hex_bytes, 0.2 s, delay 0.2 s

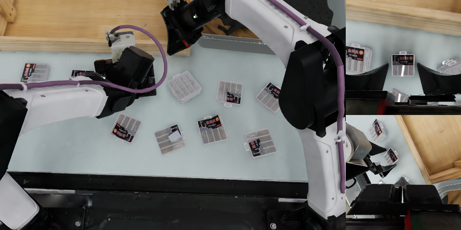R -11 607 415, -68 73 4, 46 38 80, 0. L -124 689 357, -9 71 69, 99 1 12, 87. Camera 708, -1 93 36, 100 1 0

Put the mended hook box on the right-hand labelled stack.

7FA7F1812800800800FFF7F58017FB8008008000B2
